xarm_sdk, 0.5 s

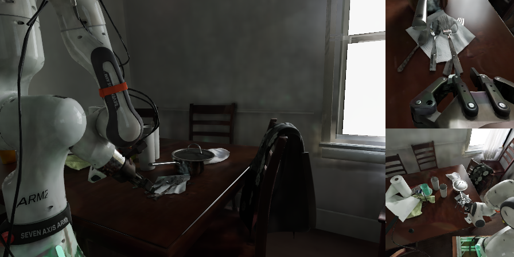R 355 96 52, 69 -1 -73, -1 -100 0, 28. Camera -128 -609 430, 70 69 -20, 70 -72 -5
arm.set_servo_cartesian([355.2, 96.3, 51.6, -179.6, -43.4, -1.0])
arm.set_gripper_position(266)

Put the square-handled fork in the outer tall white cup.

arm.set_servo_cartesian([347.8, 99.5, 40.5, -180.2, -43.7, 2.1])
arm.set_gripper_position(265)
